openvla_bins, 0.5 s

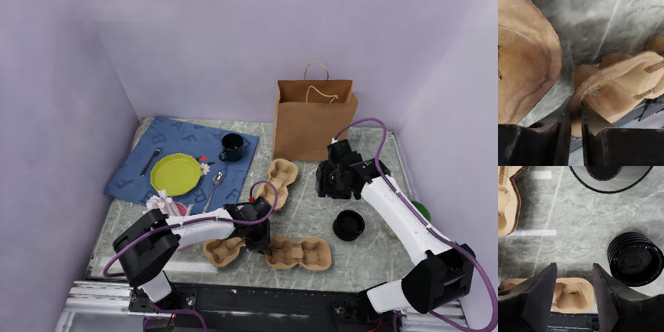R 244 86 868, -4 13 99, 99 10 3, 41. L 61 275 896, 45 46 76, 89 -20 -41, 10. Camera 935, 0 -56 -83

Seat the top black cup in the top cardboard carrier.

160 86 147 133 123 133 83 128 129 127 129 128 128 105
